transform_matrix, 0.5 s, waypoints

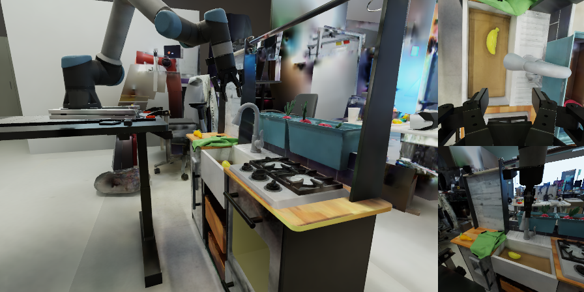R 601 -315 248, 26 7 -96, 96 10 26, 54. Camera 269 -1197 262, 29 93 -23, 95 -30 0
matrix: -0.115 0.959 0.258 0.601 0.992 0.100 0.072 -0.315 0.044 0.264 -0.963 0.248; gripper: 0.054

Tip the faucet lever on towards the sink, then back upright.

matrix: -0.078 0.868 0.490 0.663 0.967 -0.055 0.250 -0.364 0.244 0.493 -0.835 0.172
